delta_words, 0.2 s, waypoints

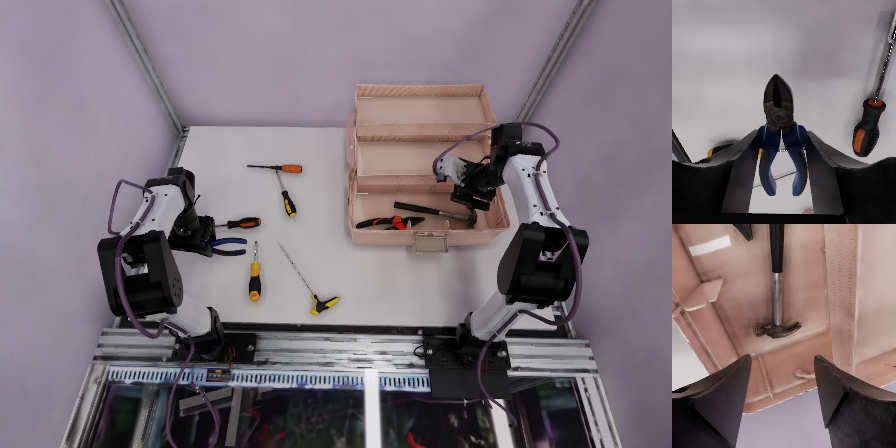R 336 777 560, -27 90 34, 20 -29 93, 58. L -347 856 456, -16 99 -1, 1 1 100, 42. Camera 944, -1 85 52, 100 1 0

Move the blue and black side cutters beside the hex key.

R right 0 tipaway 0 open 1 L right 12 down 2 away 4 cw 2 close 42
